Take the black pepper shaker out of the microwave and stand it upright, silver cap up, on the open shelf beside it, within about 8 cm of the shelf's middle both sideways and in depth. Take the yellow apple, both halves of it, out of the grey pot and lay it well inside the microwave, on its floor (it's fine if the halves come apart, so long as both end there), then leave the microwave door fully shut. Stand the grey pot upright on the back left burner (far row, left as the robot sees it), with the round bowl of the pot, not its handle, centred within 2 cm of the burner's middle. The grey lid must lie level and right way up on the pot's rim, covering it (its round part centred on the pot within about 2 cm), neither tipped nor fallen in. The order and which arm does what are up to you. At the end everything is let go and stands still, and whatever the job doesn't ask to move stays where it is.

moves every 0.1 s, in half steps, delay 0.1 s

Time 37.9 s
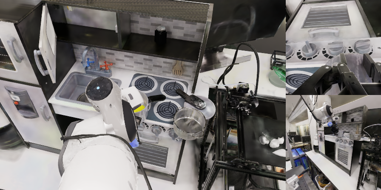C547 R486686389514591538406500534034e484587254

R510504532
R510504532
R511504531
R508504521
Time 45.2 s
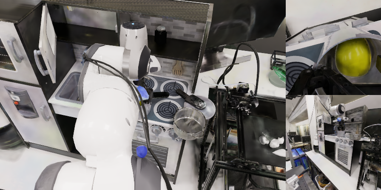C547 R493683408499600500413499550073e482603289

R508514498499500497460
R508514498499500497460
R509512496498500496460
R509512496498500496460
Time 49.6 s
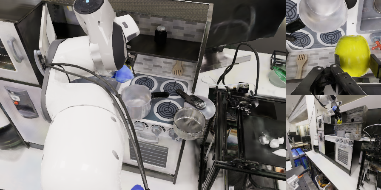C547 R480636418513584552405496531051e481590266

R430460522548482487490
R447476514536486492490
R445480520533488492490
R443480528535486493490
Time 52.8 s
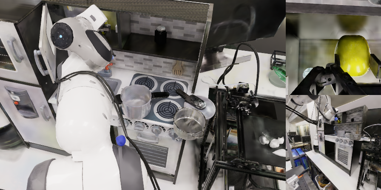C547 R457630467511545588401499513051e474612298

R492504502
R493502500
R496502500
hold
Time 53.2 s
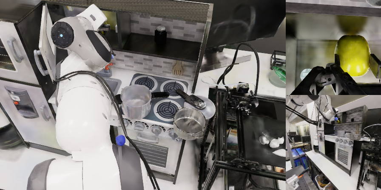C547 R456630467510546588401500512051e474612298

hold
hold
R498498499500500500521
R498496499500500500521
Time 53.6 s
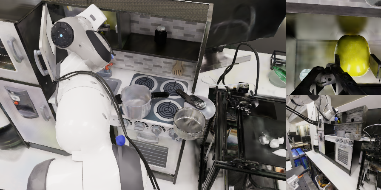C547 R456630467510546588401500512051e474612298

R501494498500500500521
R501494498500500500513
R500492469500500500505
R495488440
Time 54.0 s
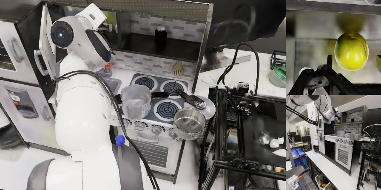C547 R456630467510545589401500511072e474611297

R496488427
R498486402500502500460
R503488386500504500460
R506492377502504501460
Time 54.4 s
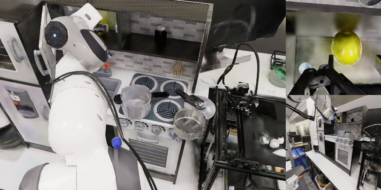C547 R453626460511546588401501512059e473606291

R507498368501504503460
R507502363501504503460
R507506360500502504467
R508510389500502504477
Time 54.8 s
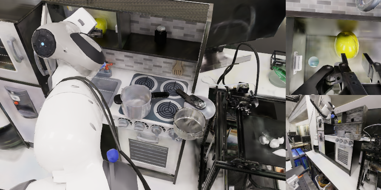C547 R453624446514545588401502515021e474597279

R506510388500502504487
R505510386
R504510376501504503500
R508510397
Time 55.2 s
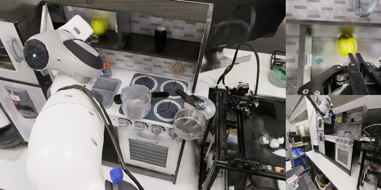C547 R452623435514544589401501515007e477592269

R509508390
R507508387501504503500
R506508377501506503500
R503510396
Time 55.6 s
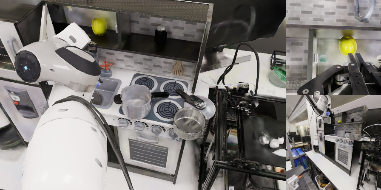C547 R453622423516544588401501517007e480588258

R497508392
R493508387
R490508380502504501500
R479508374
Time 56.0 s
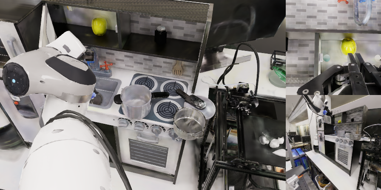C547 R451621412517544588402501518007e483586248

R471508373
R463510373
R454510384502504501500
R446512393
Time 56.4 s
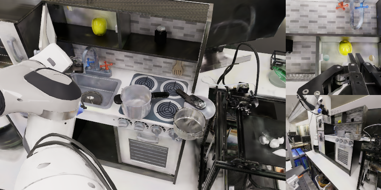C547 R444620396518545588402501520007e486586237

R441512402503506499500
R430514423504512500500
R423514442503516502500
R416512457503520502500
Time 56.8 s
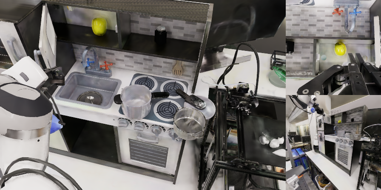C547 R434621386522544587403502524007e486586233

R410508482505522503500
R407506501505524503500
R411506518505522503500
R427508523504520505500
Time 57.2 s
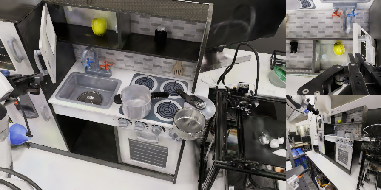C547 R422621382531543585406502533007e481586237

R443506535502514504500
R457504539502510504500
R467500538504506505500
R473500532504504505500
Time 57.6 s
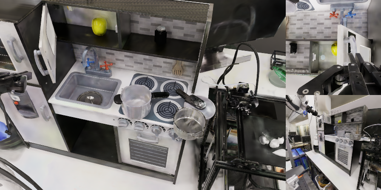C547 R414622387535543583408502538007e474587246

R477500526504504505500
R479498522505504503500
R481498519505504503500
R481498519505504503500
